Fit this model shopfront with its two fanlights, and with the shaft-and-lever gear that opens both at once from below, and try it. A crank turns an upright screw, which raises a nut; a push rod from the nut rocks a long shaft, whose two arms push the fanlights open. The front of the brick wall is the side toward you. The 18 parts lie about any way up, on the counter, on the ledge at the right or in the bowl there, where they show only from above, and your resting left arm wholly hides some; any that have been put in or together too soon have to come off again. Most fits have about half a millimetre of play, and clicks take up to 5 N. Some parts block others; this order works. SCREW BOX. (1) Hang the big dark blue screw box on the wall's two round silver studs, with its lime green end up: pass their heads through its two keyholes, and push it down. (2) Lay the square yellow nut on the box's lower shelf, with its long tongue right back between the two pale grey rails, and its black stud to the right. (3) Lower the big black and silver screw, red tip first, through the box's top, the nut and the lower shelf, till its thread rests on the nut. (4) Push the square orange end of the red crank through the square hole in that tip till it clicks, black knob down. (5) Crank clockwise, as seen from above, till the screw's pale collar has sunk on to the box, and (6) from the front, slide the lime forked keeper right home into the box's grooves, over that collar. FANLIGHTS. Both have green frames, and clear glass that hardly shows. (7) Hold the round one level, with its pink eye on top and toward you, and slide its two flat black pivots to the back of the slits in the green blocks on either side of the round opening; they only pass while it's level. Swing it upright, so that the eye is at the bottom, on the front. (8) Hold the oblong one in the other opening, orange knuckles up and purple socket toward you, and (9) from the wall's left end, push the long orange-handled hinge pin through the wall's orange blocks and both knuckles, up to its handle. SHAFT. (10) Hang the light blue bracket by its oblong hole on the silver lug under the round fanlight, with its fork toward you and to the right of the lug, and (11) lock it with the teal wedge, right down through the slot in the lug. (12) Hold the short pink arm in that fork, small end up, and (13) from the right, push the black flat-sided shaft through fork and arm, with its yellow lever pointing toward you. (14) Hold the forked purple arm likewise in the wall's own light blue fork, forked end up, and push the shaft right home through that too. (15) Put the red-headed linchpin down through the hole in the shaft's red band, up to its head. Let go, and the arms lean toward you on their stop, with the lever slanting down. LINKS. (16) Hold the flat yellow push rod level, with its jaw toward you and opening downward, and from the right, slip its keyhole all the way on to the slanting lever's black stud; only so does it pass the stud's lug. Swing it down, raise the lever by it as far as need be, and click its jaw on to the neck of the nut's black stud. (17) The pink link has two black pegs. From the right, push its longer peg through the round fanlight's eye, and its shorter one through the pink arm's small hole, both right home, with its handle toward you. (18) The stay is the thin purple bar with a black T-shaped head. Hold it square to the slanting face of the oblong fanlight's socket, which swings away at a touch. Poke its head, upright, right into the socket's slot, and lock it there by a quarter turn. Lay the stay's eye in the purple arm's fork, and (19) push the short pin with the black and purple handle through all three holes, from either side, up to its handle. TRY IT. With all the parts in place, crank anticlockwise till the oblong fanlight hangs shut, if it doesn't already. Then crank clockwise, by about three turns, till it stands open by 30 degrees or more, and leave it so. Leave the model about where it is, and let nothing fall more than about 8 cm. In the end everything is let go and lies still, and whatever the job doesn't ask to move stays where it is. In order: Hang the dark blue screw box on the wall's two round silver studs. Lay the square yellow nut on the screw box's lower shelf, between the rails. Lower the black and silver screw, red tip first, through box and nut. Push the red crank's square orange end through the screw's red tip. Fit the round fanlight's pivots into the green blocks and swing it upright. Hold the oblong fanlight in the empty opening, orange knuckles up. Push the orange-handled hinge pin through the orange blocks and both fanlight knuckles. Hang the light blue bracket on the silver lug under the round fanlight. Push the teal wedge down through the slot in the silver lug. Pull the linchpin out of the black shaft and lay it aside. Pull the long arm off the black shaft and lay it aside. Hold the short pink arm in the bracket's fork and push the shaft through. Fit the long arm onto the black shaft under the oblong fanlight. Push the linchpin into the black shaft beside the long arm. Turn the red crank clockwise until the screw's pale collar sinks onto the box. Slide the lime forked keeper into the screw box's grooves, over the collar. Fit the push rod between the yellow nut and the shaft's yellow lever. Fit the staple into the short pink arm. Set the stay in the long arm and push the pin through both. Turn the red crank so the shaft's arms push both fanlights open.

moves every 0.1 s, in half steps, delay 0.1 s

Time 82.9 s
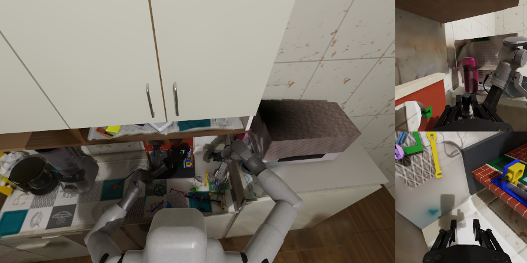C551 R527766413457584534414451514028e594703322 L492723404581473552554501416016e395751302

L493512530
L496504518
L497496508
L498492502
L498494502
